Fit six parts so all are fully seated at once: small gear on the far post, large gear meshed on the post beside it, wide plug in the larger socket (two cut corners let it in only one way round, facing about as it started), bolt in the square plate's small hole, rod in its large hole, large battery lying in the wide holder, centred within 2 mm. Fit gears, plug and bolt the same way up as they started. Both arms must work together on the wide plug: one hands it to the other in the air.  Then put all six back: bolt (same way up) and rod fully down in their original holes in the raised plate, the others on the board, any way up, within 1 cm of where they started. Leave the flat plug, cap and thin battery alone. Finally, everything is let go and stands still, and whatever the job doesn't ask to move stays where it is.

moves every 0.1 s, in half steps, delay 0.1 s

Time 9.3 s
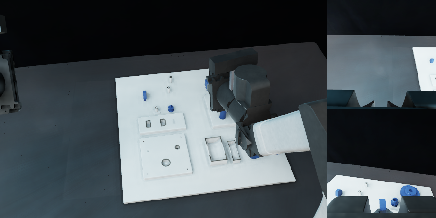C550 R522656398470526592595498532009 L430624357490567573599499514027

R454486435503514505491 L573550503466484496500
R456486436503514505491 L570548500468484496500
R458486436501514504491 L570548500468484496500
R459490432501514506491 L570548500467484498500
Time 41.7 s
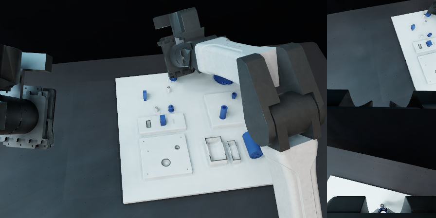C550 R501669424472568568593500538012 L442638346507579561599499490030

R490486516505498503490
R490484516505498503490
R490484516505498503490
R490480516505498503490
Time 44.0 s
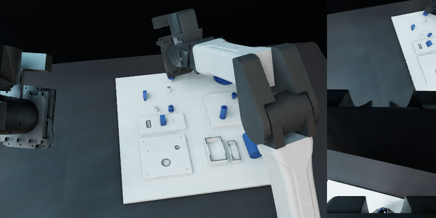C550 R500671426472566570593500538012 L442638346507579561599499490030

R496504501
hold
R498496501
R498496501
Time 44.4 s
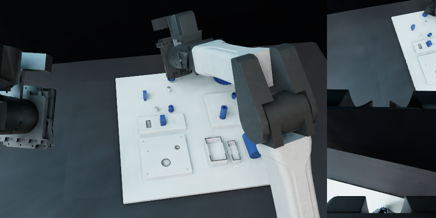C550 R500672427472566569592500538012 L442638346507579561599499490030

R498496500
R498496500
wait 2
R498504500
R498508500
R500514500
R500520500499500498490
R500524500
R500526500
R500518500
R502510500
R502508500
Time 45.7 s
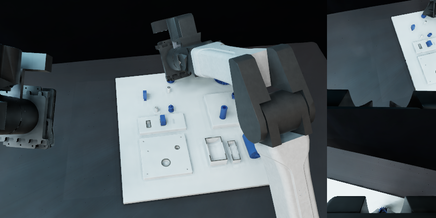C550 R500674427472567569592500538012 L442638346507579561599499490030

R502508500
R502508500
R502508500
R502508500
R502506500
R502506500
R502504500
R502504500
R502504500
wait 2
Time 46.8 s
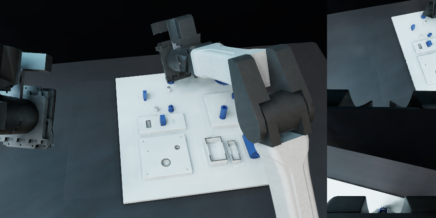C550 R500675427472567569592500538012 L442638346507579561599499490030

hold
R500500498498500500522
R500502498498500501522
R500500498498500501519
R504504493
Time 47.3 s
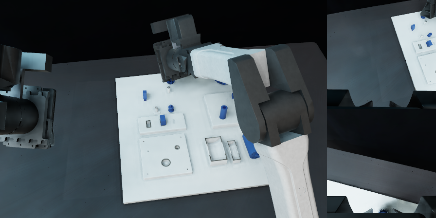C550 R499674428471565570592499538034 L442638346507579561599499490030

R504506491494500499500
R505506489494500499500
R504480493496500499500
R503454495500500500500
R502428499502500500500
R499398506507500504500
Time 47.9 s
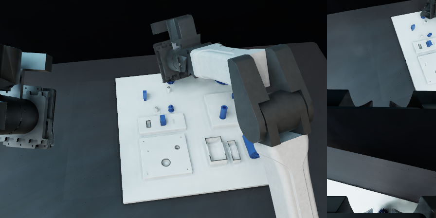C550 R500675427472567568592500539033 L442638346507579561599499490030

R525384508505506503500
R552378506503512503500
R564386501500512502500
R584398502498516501514
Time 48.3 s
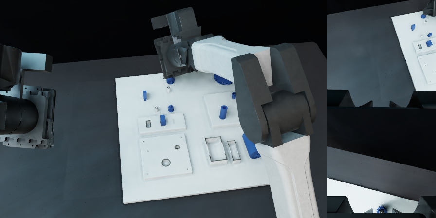C550 R502671426473569567593500537033 L442638346507579561599499490030

R597410501494518499514
R600422495490520498508
R576426494494516501500
R568434492494514501500
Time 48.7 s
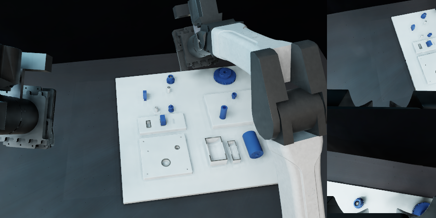C550 R516667427481574564596500529048 L442638346507579561599499490030

R566444489492514500500
R570450490490514498500
R580454494488516497500
R584464500488518497500
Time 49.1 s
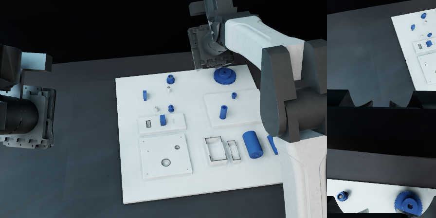C550 R527666426487579559598500521048 L442638346507579561599499490030

R582474501488516497500
R570490500486514497500
R544512506490510498500
R520520513494504499500
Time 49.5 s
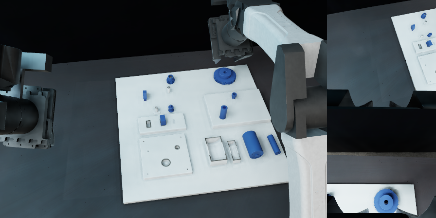C550 R538663428492581558599500514048 L442638346507579561599499490030

R506518516500502500500
R504502517
R503492515
R503488515506502499500
